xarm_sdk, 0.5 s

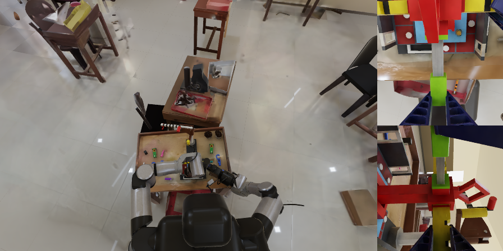R 431 -58 147, 50 87 0, 1 -1 100, 20. L 345 -5 156, 9 4 -100, -1 -100 -4, 17. Camera 51 19 1338, 50 -1 -87, -4 -100 -2
right.set_servo_cartesian([430.5, -57.8, 147.1, 89.9, -0.9, 150.2])
right.set_gripper_position(162)
left.set_servo_cartesian([344.7, -5.2, 155.9, -177.8, -5.1, -0.7])
left.set_gripper_position(137)

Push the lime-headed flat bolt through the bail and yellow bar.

right.set_servo_cartesian([430.5, -57.7, 147.1, 89.9, -0.9, 150.2])
right.set_gripper_position(0)
left.set_servo_cartesian([358.9, -5.2, 155.3, -177.9, -5.6, -0.5])
left.set_gripper_position(0)
